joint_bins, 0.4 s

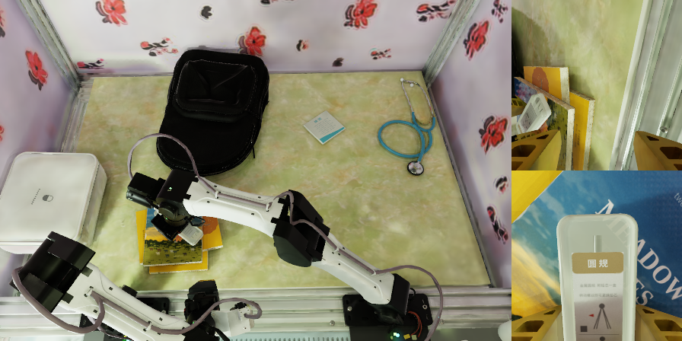R joints 70 145 136 -68 6 17, 208 195 55, 17 17 -97, 78 -62 3, 41. L joints -119 85 50 -70 -42 -37, 13 96 95, 68 -14 -72, -74 -13 -67, 48. Camera -167 6 942, 51 -1 -86, -2 -100 0

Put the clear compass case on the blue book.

128 128 129 127 128 128 101 128 128 128 128 128 128 131
